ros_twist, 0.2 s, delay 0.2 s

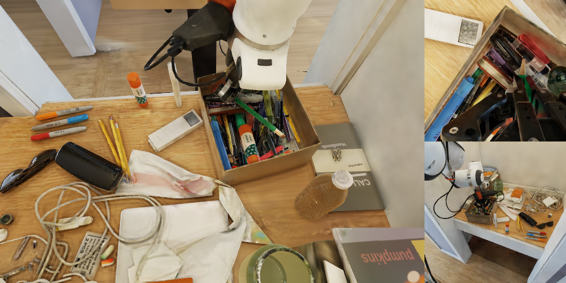R 582 85 97, -15 -12 -98, -76 64 3, 8. Camera 928 43 553, -45 0 -89, -1 100 0

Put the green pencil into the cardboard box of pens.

twist: {linear: {x: 0.000, y: 0.000, z: 0.002}, angular: {x: 0.00, y: 0.02, z: 0.04}}
gripper: {position: 0.000}
